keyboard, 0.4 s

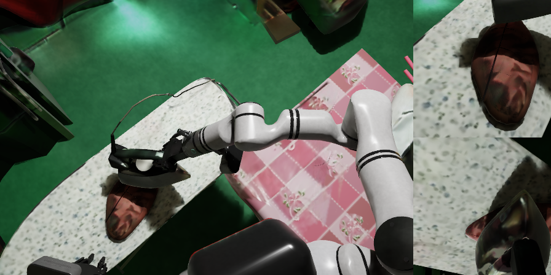R -123 850 232, -64 77 0, -24 -20 -95, 26. L -285 920 -24, 12 87 48, 97 0 -25, 26. Camera 1038, 0 95 32, 100 0 0

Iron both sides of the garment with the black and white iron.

R> a14 f1 s14 i2 q4 x26 L> x1
